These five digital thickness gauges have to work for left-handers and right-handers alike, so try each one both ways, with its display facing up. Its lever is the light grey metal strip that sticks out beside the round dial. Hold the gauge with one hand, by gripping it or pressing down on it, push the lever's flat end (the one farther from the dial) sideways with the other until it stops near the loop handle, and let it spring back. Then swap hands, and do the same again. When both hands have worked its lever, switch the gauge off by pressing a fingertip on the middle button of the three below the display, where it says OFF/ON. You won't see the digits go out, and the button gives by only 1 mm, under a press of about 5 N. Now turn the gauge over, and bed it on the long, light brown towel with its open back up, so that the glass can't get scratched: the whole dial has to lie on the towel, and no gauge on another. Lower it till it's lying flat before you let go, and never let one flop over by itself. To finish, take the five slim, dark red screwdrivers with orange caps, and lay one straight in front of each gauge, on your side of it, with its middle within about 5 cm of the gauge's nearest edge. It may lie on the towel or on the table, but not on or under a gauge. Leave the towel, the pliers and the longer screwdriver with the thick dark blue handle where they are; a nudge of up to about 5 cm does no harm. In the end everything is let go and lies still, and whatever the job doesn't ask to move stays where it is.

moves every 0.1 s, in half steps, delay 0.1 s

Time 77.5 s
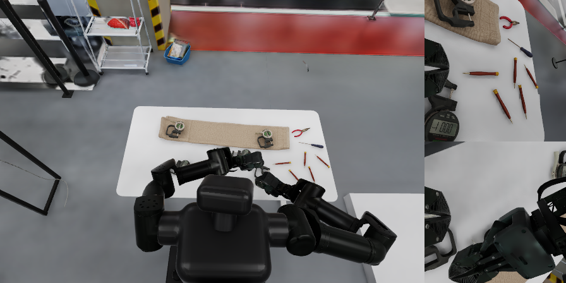C560 R563809371456573552554475580000e639721280 L576810397573562528515526405000e454749343

R494510489500494498500
R495508491
R497506492500496498500
R497502496
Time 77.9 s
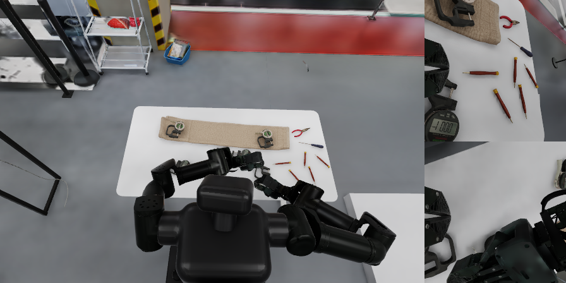C560 R561811369455574550551475582000e639722280 L576810397573562528515526404000e454749343

hold
hold
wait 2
R502510498 L500518500
R502520500 L500536500
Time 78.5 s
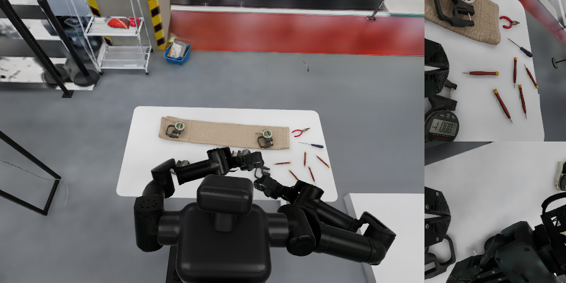C560 R561811369455574550550475583000e639722280 L576811398573562528515526405000e454749343

R502538500 L499548496
R500546502 L501548494
R500544500 L499536494
R500538500 L497524492
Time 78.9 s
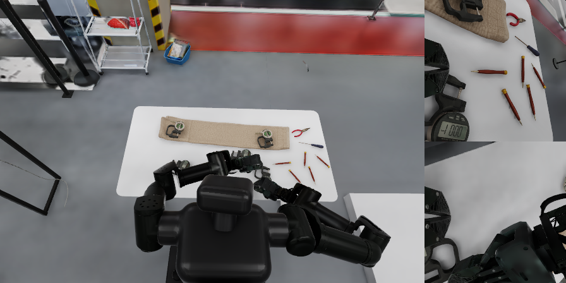C560 R562818369455574550550474583000e637727279 L576819398573562529515526405000e456751342

R500522500 L499510494
R500508500 L497510494
R501500508 L497510494
R502500512 L497510494
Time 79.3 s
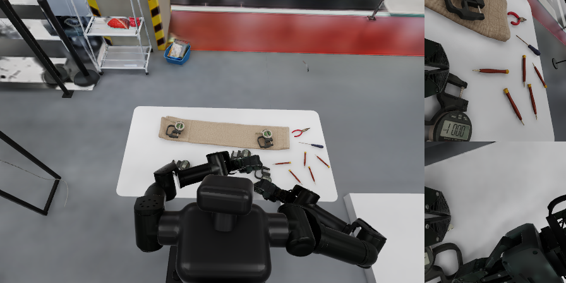C560 R562822369455574550550475583000e636730278 L576820398574561529515526405000e456752341

R505500519 L497510494
R508500525 L497510494
R508500523 L497510494
R507500519 L497510494e497494507
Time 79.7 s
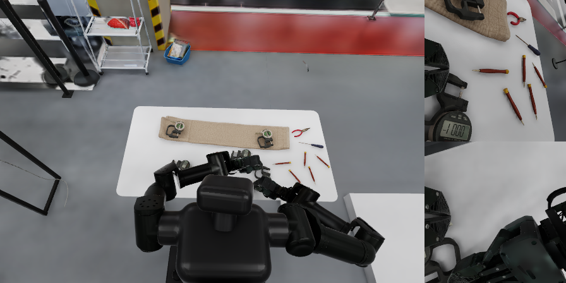C560 R562822372454574549550475583000e635731279 L576820398574561529515526405000e456751341

R506500511 L497510494e497494507
R505500507 L495510495
R501500494 L493510495
R499500482 L493510495
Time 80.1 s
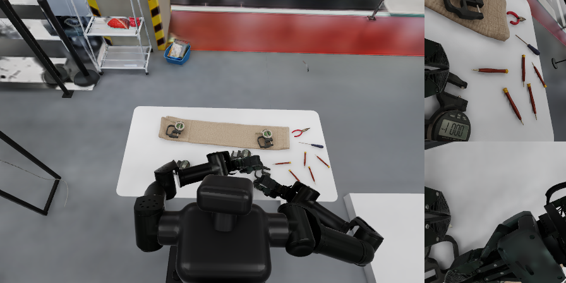C560 R562822373455574550550475583000e635732279 L576820398574561529515526405000e456751342

R497496478 L497504496
R497490482 L500498498
R501464496498496498500 L490466489
R505442503496494499500 L481434483500504502500
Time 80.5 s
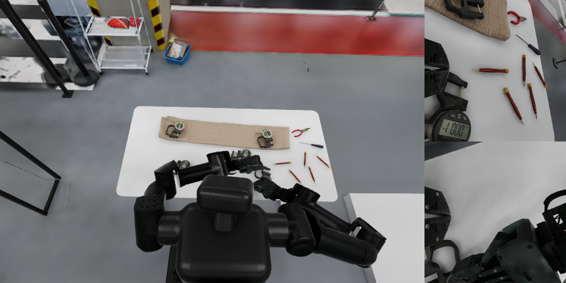C560 R562820370455574549550475583000e636729279 L576819397573562528515525404000e455750342

R514452526493490497500 L476430473504506499500
R522482535489486496500 L470446460506506501500
R528490550489488496500e493522533 L463464445504508501500
R518492538494494499500 L482474464504506499500
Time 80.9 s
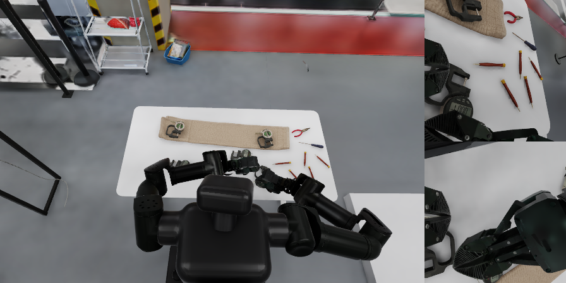C560 R564814373452579539542481589000e638725284 L569810390572564526511527404000e446748343

R517492546494492499500 L486486462504506501500
R526498553485484496500 L483488444505508503500
R531492570489486496500 L479490439505508503500
R518490552496494499500 L490490459504506501500
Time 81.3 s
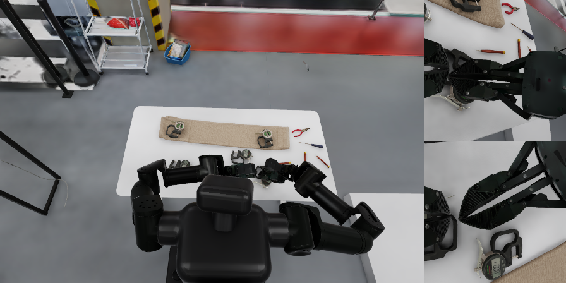C560 R569813382451583527533489594000e636730292 L564808380572565525506530405000e439748342

R512494539494494499500 L499498470
R513498532492490499500 L504502473504504501500
R514494538494492499500 L504506471502506502500
R510498529494494499500 L505502479
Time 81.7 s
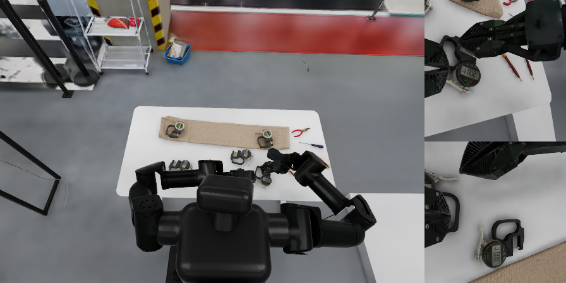C560 R573812389450585519527494596000e633733299 L563809373572566524502532405000e437748341

R506498523496494499500 L504498485502502500500
R505498519 L504498485504502499500
R505498517498496500500 L504498487504504499500
R506500513496496501500 L502500490
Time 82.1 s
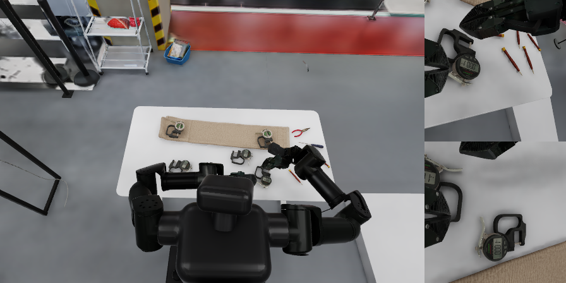C560 R574812393451586515523497597000e631735305 L563810370571566523500533406000e437749340

R506500513494496499500 L505498491502502500500
R504498514494494499500 L507496491502504502500
R500498512 L507496493
R499500508 L506492499e501506494
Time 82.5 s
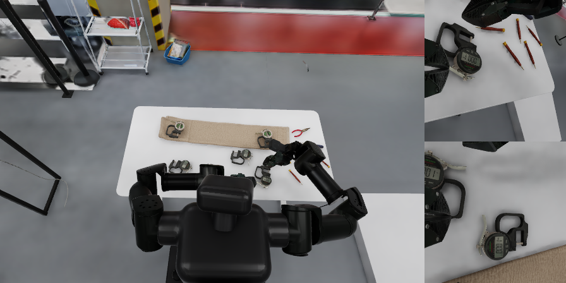C560 R576812395451586510520500598000e629735309 L563811368571567522498533406000e437749340

L504492501e499506492
L506490499
L504490501
L504490501
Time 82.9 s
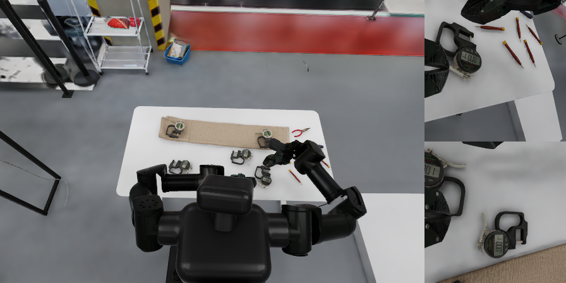C560 R576812396451586510520500598000e629736309 L563811367571567522497534406000e437749340

L504492501
L502496502
hold
hold
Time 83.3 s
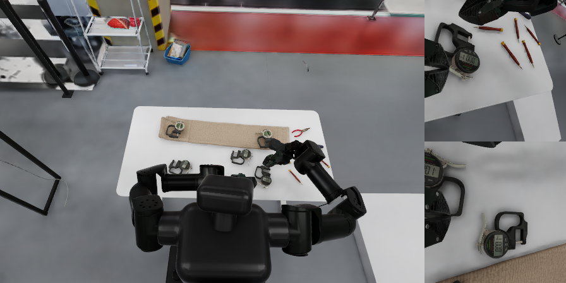C560 R576812396451586509519500598000e629736309 L564811368571567522497534406000e438750340

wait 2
R502516500 L500510502
R504534499 L501520504
R504544497 L498540500
R503546495 L498552498
R503534493 L497552496
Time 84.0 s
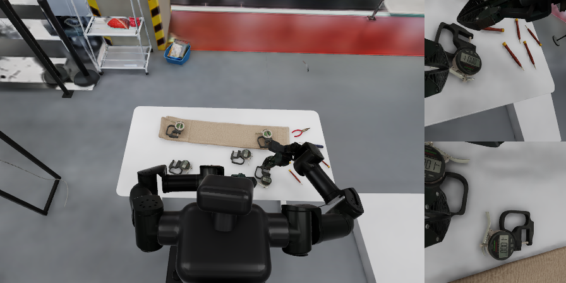C560 R576818396451586510519500598000e627738310 L564815369572566523498535406000e438750339

R502524490 L497546494
R501512492 L499526494
R503512491 L497514496
R503512491 L501504504
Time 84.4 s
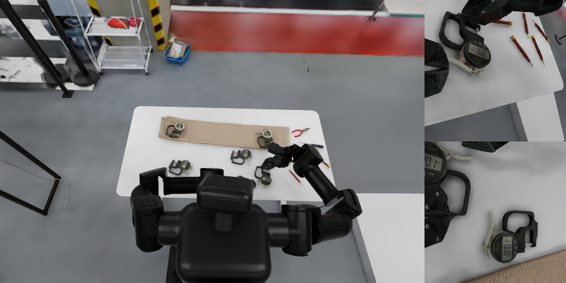C560 R576820396450586510519499598000e627739309 L564821369571566522498534406000e439752338

R503512491 L503504510
R503512491 L507502517
R503512491 L508500525
R503512491 L506500525
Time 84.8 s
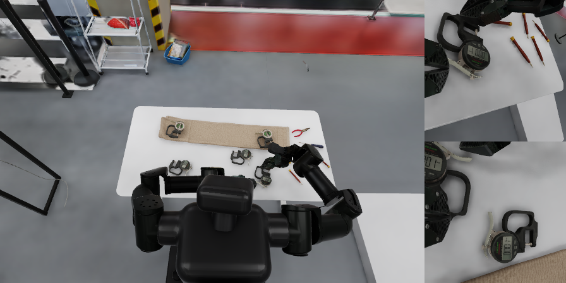C560 R576820396450586510519499598000e627739309 L565822371572566522497534406000e440752338

R503512491 L503502522
R503512491 L502502512e503506495
R502512490 L500498510e501506494
R502512488 L495498495
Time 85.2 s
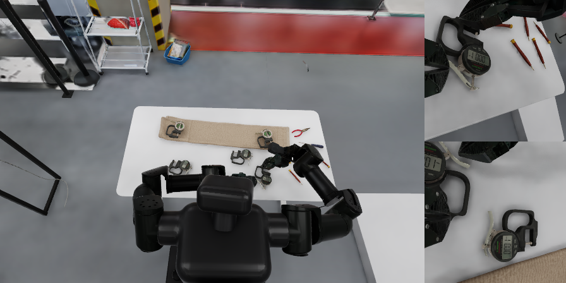C560 R576820397450586511519499598000e627739309 L566822373571567521497533406000e441752339

R502512488 L489498481
R501506492 L488496477
R499502494 L491494479
R501476492498496498500 L490468489
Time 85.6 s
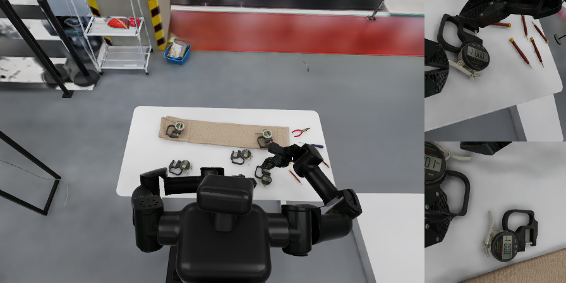C560 R576820397450586510519499598000e627738309 L565820370572566522498534406000e440752337

R500450490502492500500 L493444493
R511456478510482498500 L482450499
R519482463512474498500 L471476496
R520502459506478499500 L467498495
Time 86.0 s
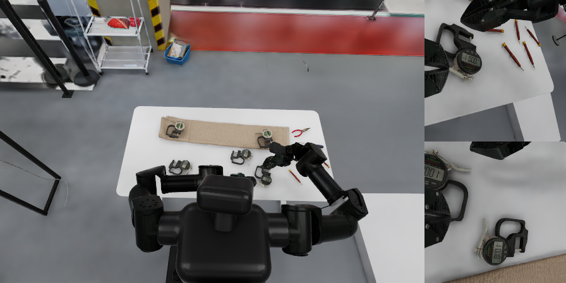C560 R576813393449586508509496599000e630735307 L562812369572566522498534406000e436750338

R517502467506484499500 L475498494
R514500474506486499500 L477498493
R513500476504488499500 L479500495
R511500482504490499500 L485500496
